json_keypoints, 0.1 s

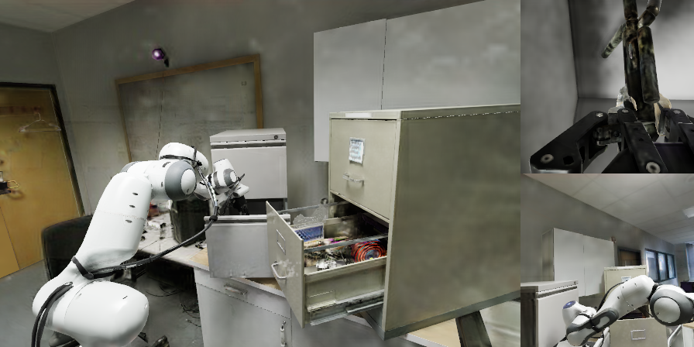R 734 123 255, 18 -29 -94, 86 51 1, 24. Camera -173 -562 784, 81 54 -23, 55 -84 -5
{"arm": {"points": [711.7, 158.0, 368.2, 714.7, 111.8, 255.3, 752.5, 134.4, 255.7]}}

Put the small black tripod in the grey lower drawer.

{"arm": {"points": [711.4, 157.2, 365.8, 721.4, 115.7, 252.9, 742.7, 128.4, 252.9]}}
